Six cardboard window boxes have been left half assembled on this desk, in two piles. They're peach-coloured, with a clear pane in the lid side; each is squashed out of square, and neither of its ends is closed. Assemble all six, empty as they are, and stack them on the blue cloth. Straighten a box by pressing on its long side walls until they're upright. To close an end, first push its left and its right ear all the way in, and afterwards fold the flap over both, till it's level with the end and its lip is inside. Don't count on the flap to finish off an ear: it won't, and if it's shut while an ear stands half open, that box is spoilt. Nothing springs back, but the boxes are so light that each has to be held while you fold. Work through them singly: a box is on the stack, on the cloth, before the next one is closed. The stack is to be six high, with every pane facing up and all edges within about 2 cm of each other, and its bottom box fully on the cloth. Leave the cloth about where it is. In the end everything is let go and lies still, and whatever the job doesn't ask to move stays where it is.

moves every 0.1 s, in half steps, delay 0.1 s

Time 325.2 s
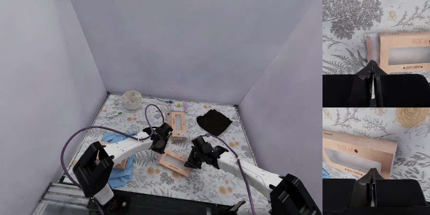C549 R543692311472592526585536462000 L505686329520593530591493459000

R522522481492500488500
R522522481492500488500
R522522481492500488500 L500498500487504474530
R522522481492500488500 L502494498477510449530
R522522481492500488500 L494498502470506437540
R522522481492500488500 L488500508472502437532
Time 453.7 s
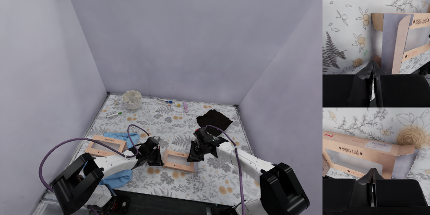C549 R548692318467592520592536485000 L506698315552582526586450487000

R520520485490500490500 L402434519507490546500
R520520487492500490500 L444422515507494554500
R520520487492500490500 L468430507506496558500
R520520487492500490500 L500458498499502550500
R520520485490500490500 L520484497497506540500
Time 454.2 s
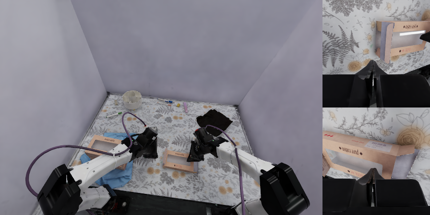C549 R548692318467592520592536485000 L503676320535587534593469483000

R520520485490500490500 L504512500495500530500
R520520485490500490500 L490522500495496522500
R520520487492500490500 L478522501496494516500
R520520487492500490500 L482518504498494512500
R520520487492500490500 L486516508500494510500
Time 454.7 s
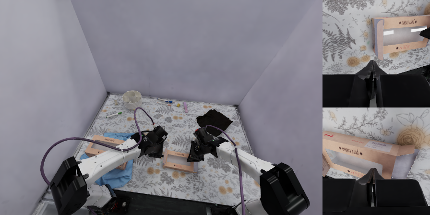C549 R548692318467592520592536485000 L504677318529590531595476481000

R520520485490500490500 L488514508500494510500
R520520485490500490500 L490512508500494508500
R520520485490500490500 L494510504500496506500
R520520487492500490500 L498504504
R520520487492500490500
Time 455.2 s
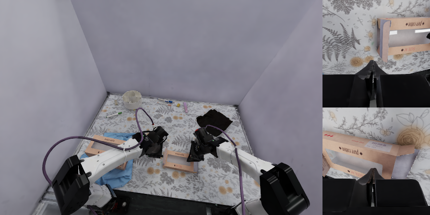C549 R548692318467592520592536485000 L502679319524592532597480483000

R520520487492500490500
R520520485490502490500
R520520485490500490500
R520520485490500490500
R520520485490500490500
R520520487492500490500 L542496509
R520520487492500490500 L583494518500498498500
R520520487492500490500 L617498527504500494500
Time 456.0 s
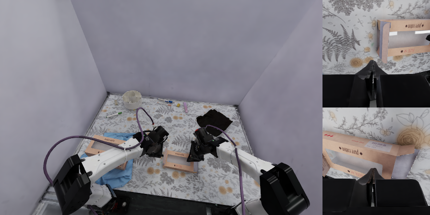C549 R548692318467592520592536485000 L510678321525591532596480483000

R520520485490500490500 L621508527506500490500
R520520485490500490500 L572538514504500494500
R520520485490500490500 L532560505500498498500
R520520487492500490500 L498564500498500502500
R520520487492500490500 L478568497496502504500
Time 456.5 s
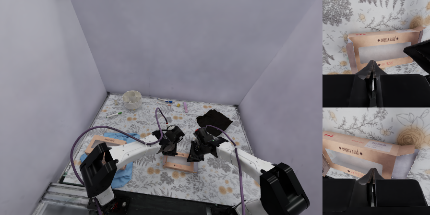C549 R548692318467592520592536485000 L522684323527591532596478482000

R520520487492500490500 L464544495496506500500
R520520485490500490500 L456516497498508496500
R520520485490500490500 L448498503500508494500
R520520485490500490500 L444482503502506492500
R520520487492500490500 L446490505504506492500
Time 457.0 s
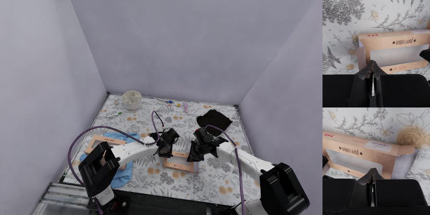C549 R548692318467592520592536485000 L513688324526591531596479483000

R520520487492500490500 L450504505504504492500
R520520487492500490500 L460528501502504496500
R520520485490500490500 L470544497
R520520485490502490500 L482552492498504500500
R520520485490500490500 L488558488
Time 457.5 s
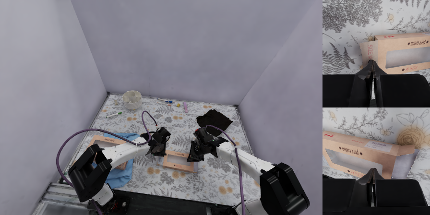C549 R548692318467592520592536485000 L508692326527591533596478484000

R520520487492500490500 L510540498500500500500
R520520487492500490500 L528530503504498500500
R520520487492500490500 L538518497502500502500
R520520485490500490500 L546508491502504502500
R520520485490502490500 L530496491502506500500
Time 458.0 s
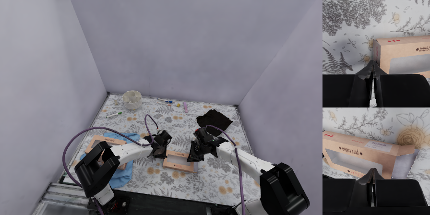C549 R548692318467592520592536485000 L510698325523592532597482484000

R520520485490500490500 L516494490500508498500
R522522483490502488500 L482490482494508494500
R523522479488502488500 L447484473488508494500
R522484509500516486500 L450446485490504492500
R523448537512530484500 L458410495496500490500
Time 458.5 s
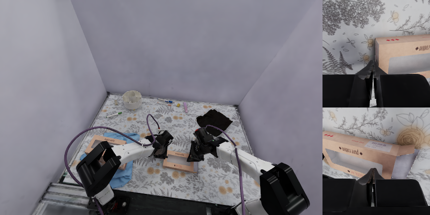C549 R548692318467592520592536485000 L506695325523592531597481484000

R510432498532530485530 L498404500502498494500
R493420452554522491530 L530410499504496498500
R478414419551514519540 L573446460490512496500
R474416417537512543532 L604478419474528493500
R479428451525514551540 L583518448452526487500
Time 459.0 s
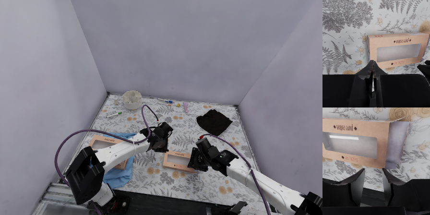C549 R551683303472587541592537485056 L518679323531591529594475479000

R473444457517510548536 L550536495433518480500
R469478469509504536521 L510546516448504485500
R471506481503500524509 L492548506466502493500
R472508497500498516500 L495530470482508496500
R470494505500498516500 L505516460490512496500
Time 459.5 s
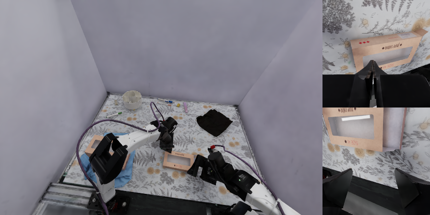C549 R553686296467584544588544482084 L521687327535593509593467487000

R464472513504498518500 L499514468492510498500
R464466515506498518500 L497514474492508498500
R466468511506498518500 L497512478494508498500
R468470511504498518500 L497512478494508498500
R470472511504498516500 L497510480494506498500
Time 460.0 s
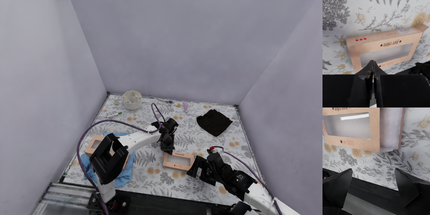C549 R552686297464582545586547482084 L521688325535593507593466486000

R478476509504498512500 L500504486496504498500
R486480508504500508500 L502498494
R490484506
R496486506
R498492504
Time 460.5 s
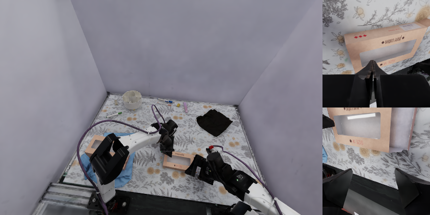C549 R549683298460579546584552483084 L521689323536593504592465484000

R502496502
hold
hold
hold
hold
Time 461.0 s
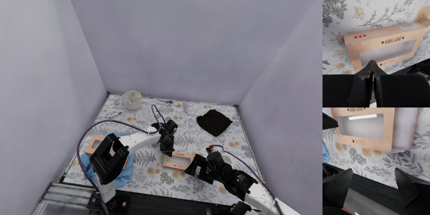C549 R548682298459579546583553484084 L521689323536593504592465484000

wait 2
R498518500500500498500 L498506502500504496500
R494532502502500496500 L496514504498508492500
R496546502500496496500 L490524502498506496500
R502564498498492496500 L488530500496504500500
R507546522498494498500 L482532502496502506500
R501518546502494502500 L478534503496500510500
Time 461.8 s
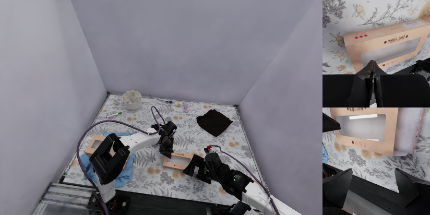C549 R547687298459579545584552485084 L520692322537593502592464481000

R502504564506496504500 L478526503498500508500
R502496568506498504500 L478518503498498506500
R496496556508498502500 L478522505500496510500
R493500544506500500500 L478526507502494512500
R481504531 L478526507502494512500
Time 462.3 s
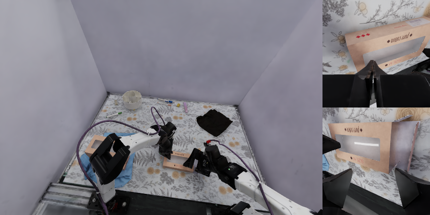C549 R548688309459579547583553483084 L519693321536593501592465481000

R473506527506502496500 L478526505502494512500
R462504519504500496500 L478526505500494512500
R458504515504498496500 L478526505500494512500
R464502505502490502500 L478526505500494512500
R464500497500482506500 L478526503498496512500
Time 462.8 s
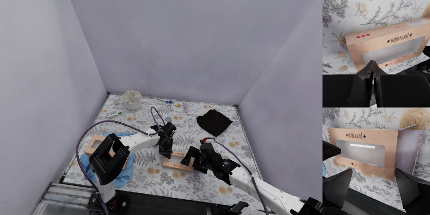C549 R546690311465581547587547483085 L519693322536593502592465480000

R498488514496484510500 L478526503498496512500
R533476531492486512500 L478524501498496512500
R540454573494490514500 L480524501498496512500
R543442605500494508500 L480524501498496512500
R523466611504492504500 L480524501498496512500
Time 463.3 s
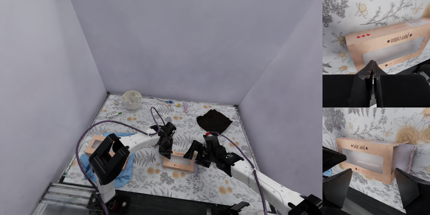C549 R552682324461578548583553483085 L519693322536593502592465481000

R513492612506492502500 L480524503498496512500
R512550560496492500500 L480524501498496512500
R513588520488496498500 L480524501498496512500
R503576478492498496500 L480524501498496512500
R497554454496500494500 L480524501498496512500
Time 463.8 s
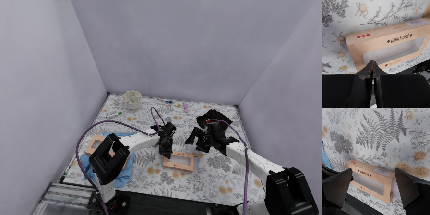C549 R554688336460579546583552482085 L519693322536593502592465481000

R492530440 L480524501498498512500
R488510440 L480524501500498512500
R487502450506502500500 L480524501500498512500
R487508460 L480524501498498512500
R479512481 L480524501498498512500
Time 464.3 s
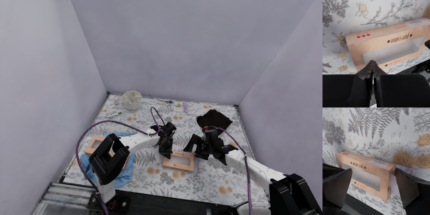C549 R550689327460578547584552485085 L519693322536593502592465481000

R472510493 L480524501498498512500
R468506503500504500500 L480524501498498512500
R466504509500502500500 L480524501498498512500
R472508497498498502500 L480524501498498512500
R476512485496494504500 L480524501498498512500
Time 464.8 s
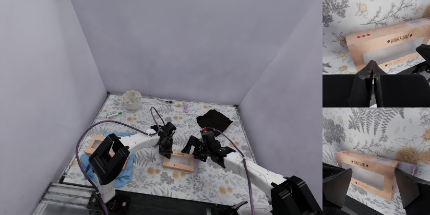C549 R549689327465580548586548483085 L519693322536593502592465481000

R513512458490496498500 L480524501498498512500
R548514433482498492500 L480524501498498512500
R568488430485500468495 L480524501498498512500
R582462440491502446495 L480524501498498512500
R591472448488500424489 L480524501498498512500
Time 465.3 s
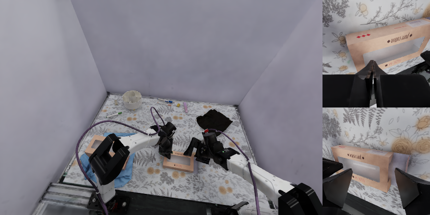C549 R554686321470584546589542481081 L519693322536593502592465481000

R597488451482502410492 L480524501498498512500
R581518452476502411488 L480524501498498512500
R565536456472502415493 L480524501498498512500
R543548463476500435495 L480524501498498512500
R531548469483500452500 L480524501498498512500
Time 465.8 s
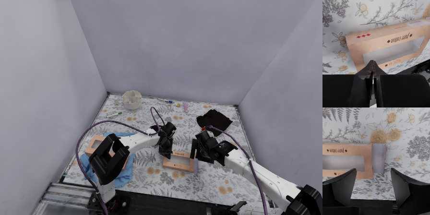C549 R559683317505592539599502483068 L519693322536593502592465481000

R531534475489502470500 L480524501498498512500
R530522483493504480500 L480524501498498512500
R528516487496504484500 L480524501498498512500
R528514487496504484500 L480524501498498512500
R526514485496504486500 L480524501498498512500
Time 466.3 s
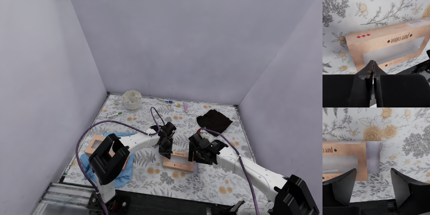C549 R560685316511592538599495484068 L519693322536593502592465481000

R526514485494504486500 L480524501498498512500
R522514485494504488500 L480524501498498512500
R518514486494502490500 L480524501498498512500
R512512490496502494500 L480524501498498512500
R506508492 L480524501498498512500
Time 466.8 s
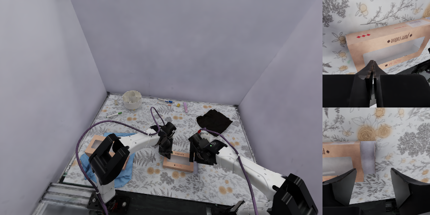C549 R564687314517592536598489482068 L519693322536593502592465481000

R502504496 L480524501498498512500
L480524501498498512500
L480524501498498512500
L480524501498498512500
R506510498498500496479 L478524499498498512500
R514518498498498490479 L476524495500498512500
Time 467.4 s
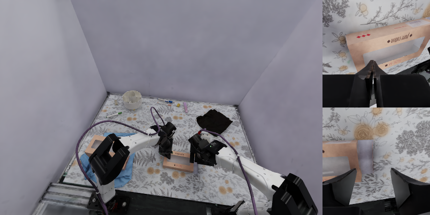C549 R564688314518592535598487482055 L519693322536593503592465481000

R512530498500500490477 L476524495498498512500
R506538502502500494491 L476524497498498512500
R496538508506500498494 L476524495498498514500
R492534514506500502500 L478524497498498514500
R488528516508500504500 L476524495498498514500
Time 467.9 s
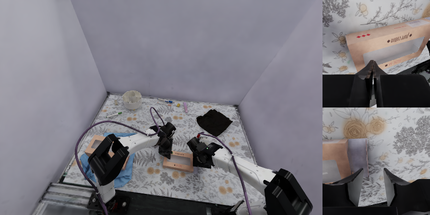C549 R566695311523592532597481483040 L519693322537593503592464481000

R486526518508500504500 L476524495498498514500
R488522514508500504495 L476524497498498514500
R490522514506500502495 L476524495498498514500
R488512516506502502480 L476524495498498514500
R487510520506502500484 L476524495498498514500
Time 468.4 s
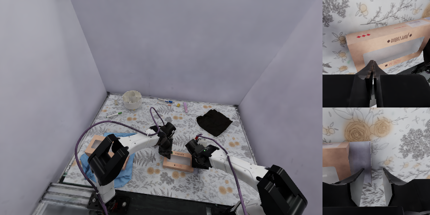C549 R564698312522592534597483484025 L519693322537593503592464482000

R491506520506502496470 L476524495496498514500
R498502518502502492481 L476524497496500514500
R504502512500504490489 L478524497498500514500
R506504508498504488500 L478524495498500514500
R504498508500504490500 L476524495496500514500
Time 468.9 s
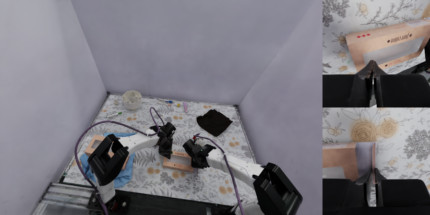C549 R563698313524591533597480484005 L519693322537593504592464482000

R502492510500504490500 L476524497496500514500
R498486512502504490496 L478524495498500514500
R492480512502504490496 L478524497498500514500
R486476514502502492496 L478524497498500514500
R480474517504502494496 L478524495496500514500
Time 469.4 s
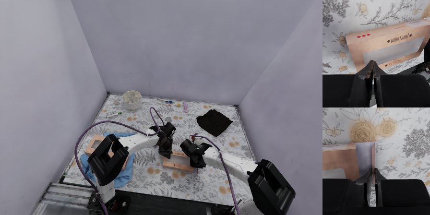C549 R563698313532590531595472483005 L519693322537593504592464482000

R476474515504500498514 L478524497496500514500
R470478515504500502505 L478524497498500514500
R462470513502498514500 L478524497498500514500
R456462509499496522500 L478524497498500514500
R460452503499494538500 L478524495496500514500
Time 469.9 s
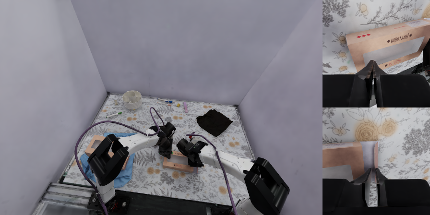C549 R561696313533589531594471484008 L519693322537593504592464482000

R460444501499490554500 L478524497496500514500
R482438508510498566493 L478524495496500514500
R508440518522504567493 L478524497498500514500
R510460516517504548500 L478524497498500514500
R492474516513496532500 L478524497498500514500
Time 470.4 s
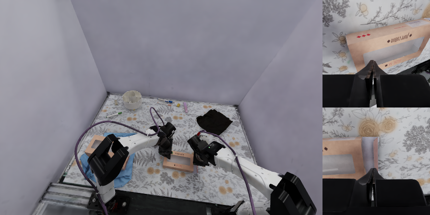C549 R564688312510593535597498477000 L519693322537593504592464482000

R474484517509490520500 L478524497498500514500
R474492513504488514500 L478524495496500514500
R480492509502490512500 L478524497496500514500
R482492508502492510500 L478524497496500514500
R486492508502494508500 L478524497498500514500
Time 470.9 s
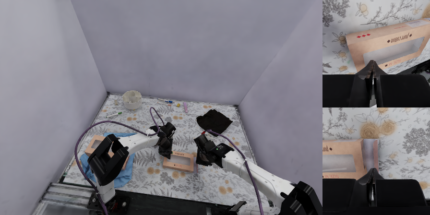C549 R561687314503593537598505480000 L519693322537593504592464482000

R490492506504496506500 L478524497498500514500
R494492506 L478524497498500514500
R498494504 L478524497498500514500
R500494502 L478524497496500514500
R502494502 L478524497496500514500
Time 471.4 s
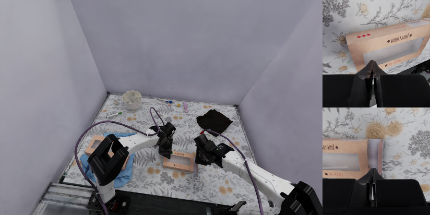C549 R560687314500593538598507483000 L519693322537593504592464482000

R502496500 L478524495498500514500
L478524497498500514500
L478524497498500514500
L478524495496500514500
L478524497496500514500
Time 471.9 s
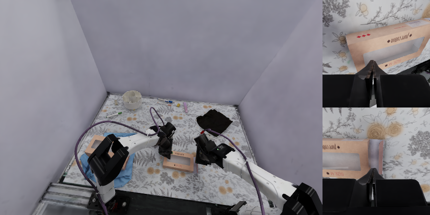C549 R560686315499592539598509483002 L519693322537593504592464482000

R500498498503494528530 L478524497496500514500
R498494496505488556530 L478524497498500514500
R506494498510494568540 L478524497498500514500
R500490506516496570532 L478524497498500514500
R480494515516498560540 L478524497498500514500
R470500517513500550536 L478524497498500514500
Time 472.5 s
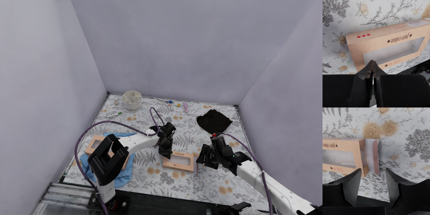C549 R565688313474586543590538478063 L519693322537593504592464482000

R456508517509496532521 L478524497496500514500
R448514517507494520509 L478524495496500514500
R456522515504496512500 L478524495496500514500
R466534511500498506500 L478524497498500514500
R478538505 L478524497498500514500
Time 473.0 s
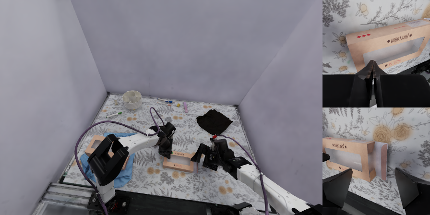C549 R560691315464581546586548482084 L519693322537593504592464482000

R484532504 L478524497498500514500
R482516504500498508500 L478524497498500514500
R482502504502496510500 L478524497496500514500
R484498504502496510500 L478524495496500514500
R486500502500496508500 L478524495496500514500
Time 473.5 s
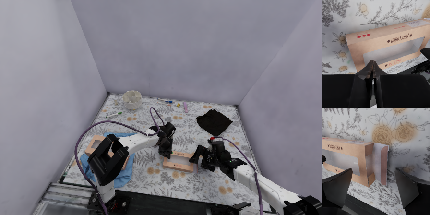C549 R559694315463580546585549483084 L519693322537593504592464482000

R488502500498498506500 L478524497498500514500
R490502500498498506500 L478524497498500514500
R490502500 L478524497498500514500
R492502500 L478524497498500514500
R492504498 L478524497496500514500
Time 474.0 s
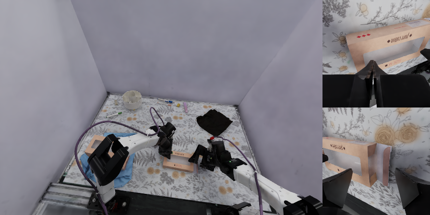C549 R558693315461579547585551484084 L519693322537593504592464482000

R494506498 L478524495496500514500
R496506498 L478524497498500514500
L478524497498500514500
L478524497498500514500
L478524495496500514500
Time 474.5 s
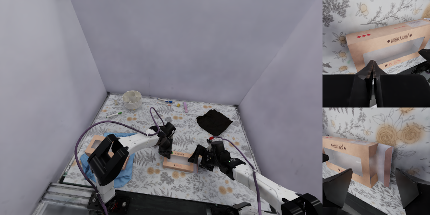C549 R557694315459579546584552484084 L519693322537593504592464482000

L478524495496500514500
R498498508502504496500 L478524497498500514500
R492496516504506496500 L478524497498500514500
R487488522506506496500 L478524497498500514500
R481480529508504496500 L478524495496500514500
R487478520504504496500 L478524497496500514500
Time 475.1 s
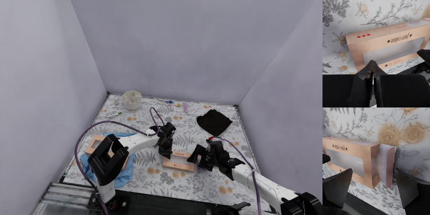C549 R555694316460579546584552483084 L519693322537593504592464482000

R490476514500504494500 L478524495496500514500
R488468514 L478524497498500514500
R484464514504502498500 L478524497498500514500
R482464514 L478524497498500514500
R480466515 L478524497496500514500
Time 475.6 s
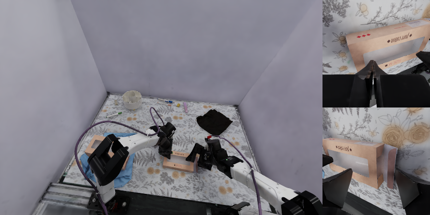C549 R553692316462581545584550482085 L519693322537593504592464482000

R476466517504504500500 L478524495496500514500
R474468519504504498500 L478524497498500514500
R471470521506504498500 L478524497498500514500
R469474525506504498500 L478524497498500514500
R465476527508504500500 L478524495496500514500
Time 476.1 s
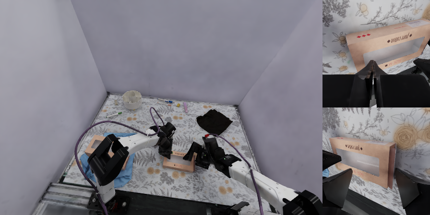C549 R549689317461580545584551483085 L519693322537593504592464482000

R461474531510502502500 L478524495496500514500
R469478523510496502500 L474524493496500514500
R470478517510490504500 L472524489494500516500
R502486494504488506480 L490484518504498510500
R535494473498486506480 L509444548514496502500
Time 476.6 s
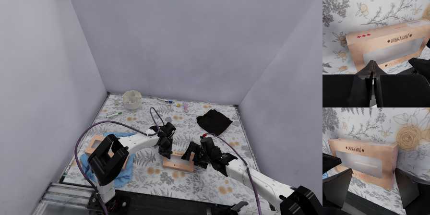C549 R548690317464582545586547482081 L519692322537593504592465482000

R553488473500488508462 L471444553542490511500
R565480476502492506476 L441446552568486512500
R560478484506492500461 L419448526576486510500
R554486485504492494477 L420438512578488502500
R528492489506488500464 L469460521556494495500
